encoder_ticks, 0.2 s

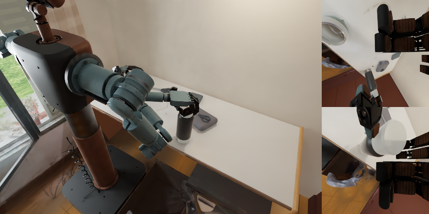R joints 112 -77 22 101 -64 -126 -105, 336 -453 252, -1 -1 -100, -17 98 0, 64, tips -70 -66 113, -91 -147 119, -64 -150 116, -14 -81 61, 5 -92 52. L joints -94 -87 -64 84 9 5 121, 441 18 217, -27 -74 -62, 96 -17 -21, 142, tips -80 49 120, -115 206 91, -91 219 85, -12 82 62, 8 92 53. Camera -352 -734 928, 63 40 -67, 54 -84 0
3323,1167,2301,3193,1325,614,859,64,-70,-66,113,-91,-147,119,-64,-150,116,-14,-81,61,5,-92,52,975,1062,1318,3008,2153,2103,3430,142,-80,49,120,-115,206,91,-91,219,85,-12,82,62,8,92,53

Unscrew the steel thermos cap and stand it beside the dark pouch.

3359,1161,2300,3235,1310,585,803,13,-69,-66,113,-91,-146,119,-64,-150,116,-14,-82,62,5,-92,53,975,1062,1318,3008,2153,2103,3430,145,-80,49,120,-115,206,92,-91,219,85,-12,83,62,8,92,53
